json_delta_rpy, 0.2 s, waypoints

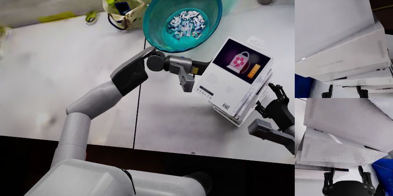R 360 -282 136, 83 43 -35, 55 -54 63, 65. L 440 -171 132, -7 -91 -41, -69 34 -64, 66. Camera 152 -202 896, 23 39 -89, 10 -92 -38

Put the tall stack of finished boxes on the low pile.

{"right": {"position": {"x": 0.5, "y": 8.2, "z": 5.2}, "rotation": {"roll": -0.3, "pitch": -0.5, "yaw": 1.9}, "grip": 0.91}, "left": {"position": {"x": -15.5, "y": -8.1, "z": 7.3}, "rotation": {"roll": -0.8, "pitch": -0.7, "yaw": -2.8}, "grip": 0.93}}
